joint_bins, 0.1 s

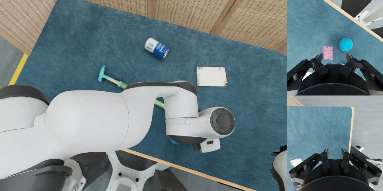R joints -20 -20 -23 -152 -10 133 12, 294 -521 202, -1 0 -100, -100 2 1, 48. L joints -14 27 -40 -118 28 137 34, 349 -223 108, 2 1 -100, -47 88 -1, 85. Camera 244 -45 905, 23 6 -97, 27 -96 0

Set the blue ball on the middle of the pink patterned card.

128 128 128 128 128 128 128 144 128 125 127 123 127 131 127 254
